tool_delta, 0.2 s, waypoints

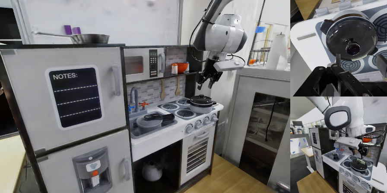R 315 199 742, -10 94 32, -95 0 -30, 63. Camera 342, -1 30 95, 100 4 0

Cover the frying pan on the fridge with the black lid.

R499500502500500500501
